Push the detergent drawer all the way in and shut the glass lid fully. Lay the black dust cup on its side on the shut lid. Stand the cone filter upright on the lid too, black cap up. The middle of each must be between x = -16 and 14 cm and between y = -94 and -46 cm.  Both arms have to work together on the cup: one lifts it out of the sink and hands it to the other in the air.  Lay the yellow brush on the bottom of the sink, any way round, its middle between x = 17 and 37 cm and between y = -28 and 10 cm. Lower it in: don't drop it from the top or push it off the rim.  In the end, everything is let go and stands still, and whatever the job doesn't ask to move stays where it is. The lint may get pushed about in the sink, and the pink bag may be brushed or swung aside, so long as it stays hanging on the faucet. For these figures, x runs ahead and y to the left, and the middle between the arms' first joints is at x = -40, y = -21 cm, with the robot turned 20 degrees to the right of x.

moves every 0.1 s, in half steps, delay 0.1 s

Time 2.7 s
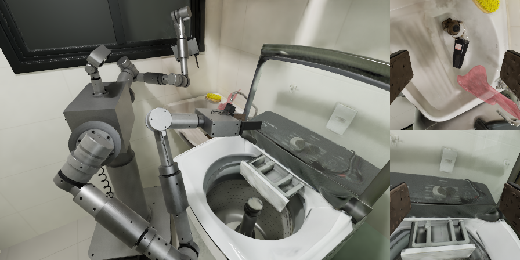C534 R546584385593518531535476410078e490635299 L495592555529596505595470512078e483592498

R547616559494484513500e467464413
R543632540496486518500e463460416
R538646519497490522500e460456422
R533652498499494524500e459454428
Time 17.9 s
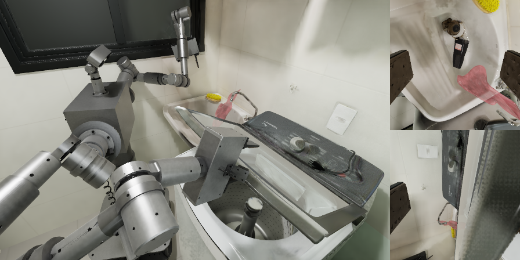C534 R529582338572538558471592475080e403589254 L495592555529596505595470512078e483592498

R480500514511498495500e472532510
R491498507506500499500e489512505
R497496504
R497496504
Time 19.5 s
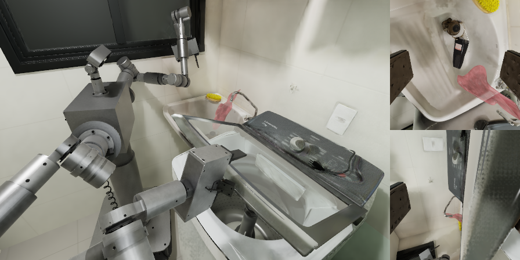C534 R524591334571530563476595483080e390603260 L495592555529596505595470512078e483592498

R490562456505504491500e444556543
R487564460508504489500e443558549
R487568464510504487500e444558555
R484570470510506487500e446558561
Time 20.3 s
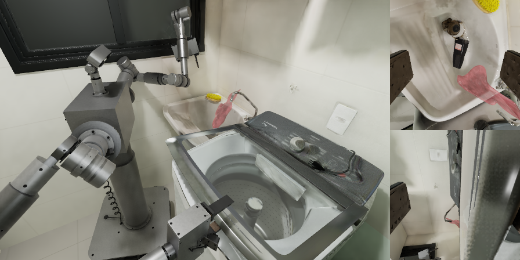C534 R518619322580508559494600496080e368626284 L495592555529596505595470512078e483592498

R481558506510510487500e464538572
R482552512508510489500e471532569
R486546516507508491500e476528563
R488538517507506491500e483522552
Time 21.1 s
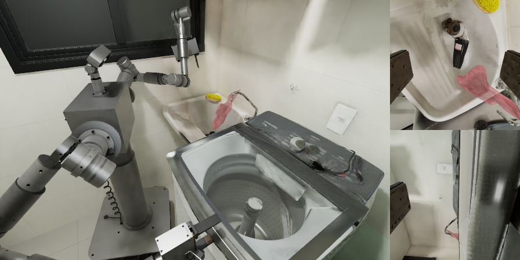C534 R514635323588493547506600502080e359636305 L495592555529596505595470512078e483592498

R497500508
R497498506
R497498506
R497498508
R497498506
R497498504
R497500504
R497498504
R497498506
R497500504
R497498504
R497498504
R497498504
R499498506
R494498501
R486496496
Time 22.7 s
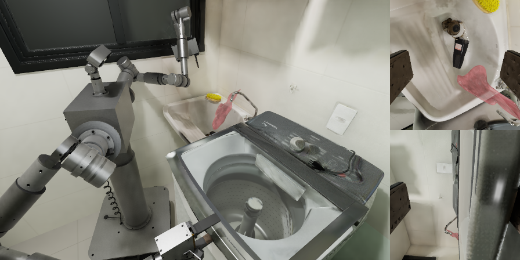C534 R514635324588494548506600502080e358636307 L495592555529596505595470512078e483592498

R484494496e491502519
R487494494e493504521
R487494494
R485494492
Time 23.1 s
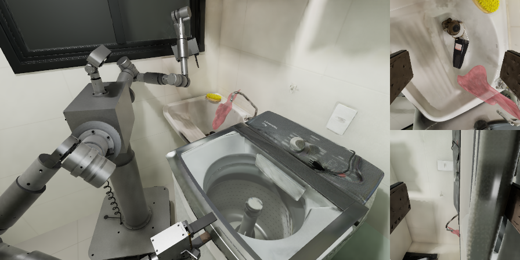C534 R511634324587493549506600503080e357635309 L495592555529596505595470512078e483592498

R491496495
R493500495
R489500494
R489498494e496504518
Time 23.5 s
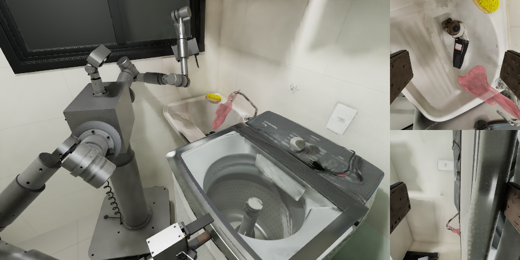C534 R509633323587493549506600503080e356635310 L495592555529596505595470512078e483592498

R491498495e498506518
R491498495
R491500495
R493500495
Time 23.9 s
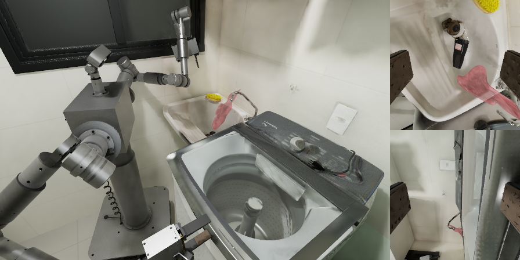C534 R507631322586491550507600505080e355635313 L495592555529596505595470512078e483592498

R494504497
R494504497
R494502497
R494502497e498506514
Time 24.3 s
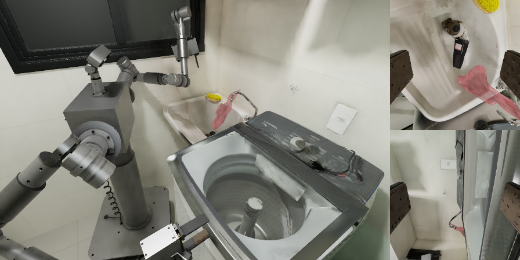C534 R506631322586492550507600504080e355635314 L495592555529596505595470512078e483592498

R495504495e500508514
R494504497
R496502499
R496502497
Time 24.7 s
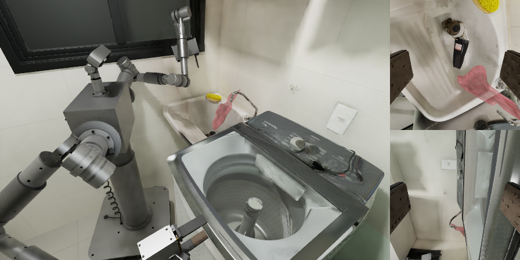C534 R505631321586491550507600505080e354635315 L495592555529596505595470512078e483592498

R496504497
R496504497
R494502497
R494504497
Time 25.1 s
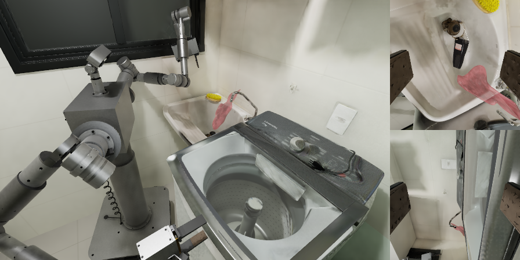C534 R504631321586492550507600504080e354635316 L495592555529596505595470512078e483592498

R496504497
R496502497
R496502497
R498504500e501506510
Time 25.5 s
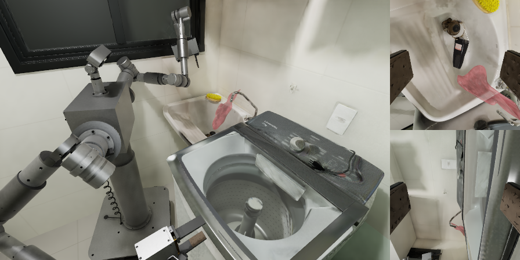C534 R503631320586492550507600504080e354634316 L495592555529596505595470512078e483592498

Re501506510
hold
hold
hold
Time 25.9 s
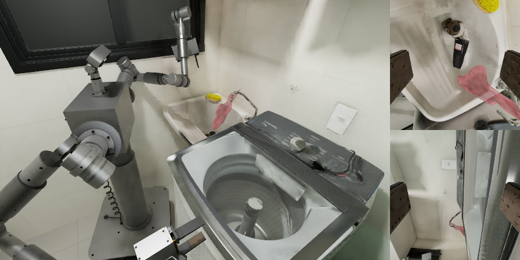C534 R503631320586492550507600504080e354635317 L495592555529596505595470512078e483592499

L506494501504502501500e500500500
L522474501512506500500e500498500
L540446499525512497500e500494502
L559422494535516496500e500490502
L575406482543520498500e500488502
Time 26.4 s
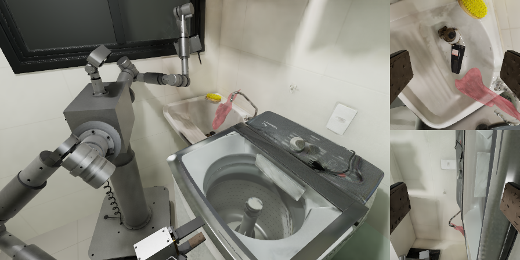C534 R503632320586492550507600504080e354635317 L502582555531593519595469501078e483591499

L586398463549524498500e500488500
L592396444552526501500e500486500
L594404426552526505500e500484500
L594422414552526507500e498484500
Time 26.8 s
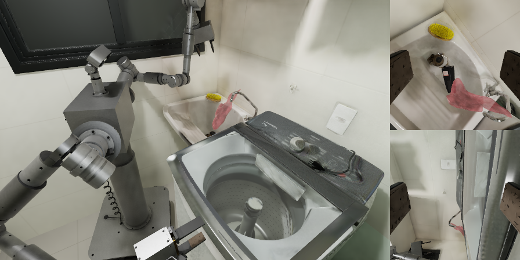C534 R503632320586492550507600504080e354635317 L522561544536581545593475472078e483588499

L589444407547524508500e498486500
L581466408543518512500e498484500
L569486418539514513500e498486500
L559500431532512514500e498488498
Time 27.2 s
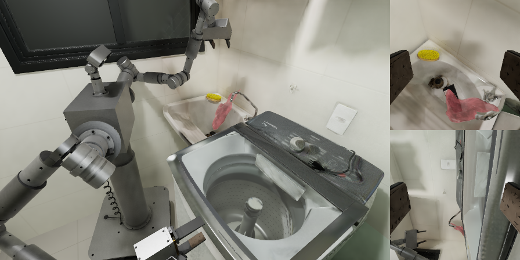C534 R503632320586492550507600504080e354635317 L540553524539566564588494453078e483585499

L547510448524508513500e498488498
L531512464517504510500e498492498
L517508480509502505500e498496500
L507504493e500500500
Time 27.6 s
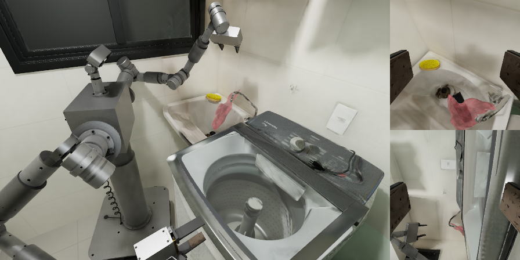C534 R503632320586492550507600504080e354635317 L547555516536560571586508449078e482583498

hold
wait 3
L502500500e500498500
L510504499502500502500e502494502
L520510499503498506500e501486506
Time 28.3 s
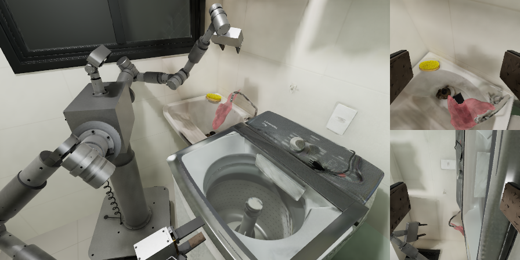C534 R503632320586492550507600504080e354635317 L548555516536560571586508449078e482582499

L528516502505498511500e503478508
L535522507504498513500e503474510
L539532509502496514500e502468512
L536540517502494518500e502462514
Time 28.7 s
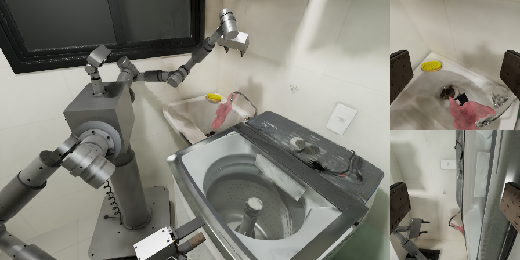C534 R503632320586492550507600504080e354635317 L555561517529561574586517452078e483578501

L533548527499492520500e502460516
L528560534497488522500e500456518
L517568543495484524500e497452520
L503574553493482523500e497454520
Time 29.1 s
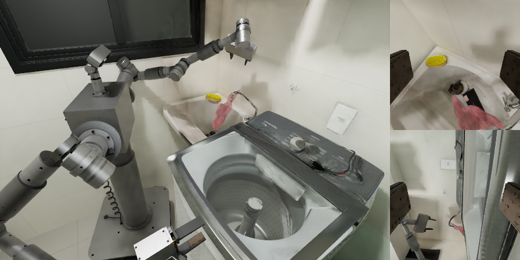C534 R503632320586492550507600504080e354635317 L561572522515565575586529457078e483571504

L490578559491478523500e497456520
L478580564489474523500e496454518
L464580560487472522500e497456524
L452576558485470520500e498458528
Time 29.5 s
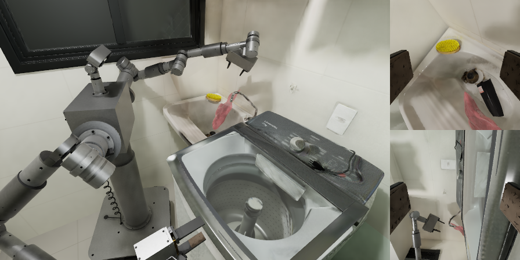C534 R503632320586492550507600504080e354635317 L557591536488572569586542471078e481561508

L443574551485472520500e493454523
L438564544486472516500e491462519
L439554536486472514500e494470517
L443546531488474513500e495478520
